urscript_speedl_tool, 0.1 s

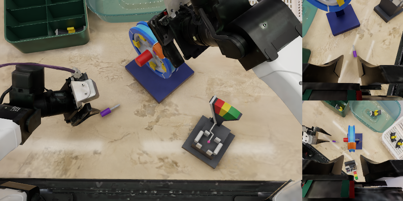R 47 556 321, -44 75 49, 74 0 67, 60. L -157 771 269, 77 54 33, 35 8 -93, 47. Camera 848, -1 94 33, 100 1 0

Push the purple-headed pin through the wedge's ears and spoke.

speedl(in_tool([0.000, 0.000, 0.000, 0.00, 0.00, 0.00]), a=5) # right
rq_move(75) # right
speedl(in_tool([-0.001, -0.001, 0.004, -0.03, 0.01, 0.02]), a=5) # left
rq_move(114) # left
